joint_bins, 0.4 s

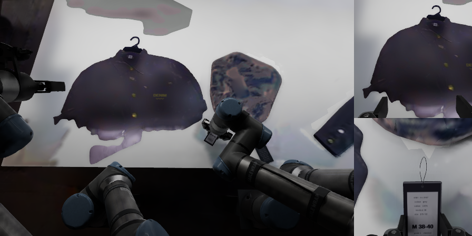R joints -39 -82 -137 -51 90 84, 321 -162 76, 0 -1 -100, -54 -84 0, 47. L joints -44 -54 -111 -86 70 41, 375 412 417, 47 -2 -88, 2 -100 3, 88. Camera 64 5 978, 35 1 -94, 1 -100 0

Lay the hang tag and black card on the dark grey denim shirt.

128 128 128 128 128 128 126 128 128 128 128 128 128 255
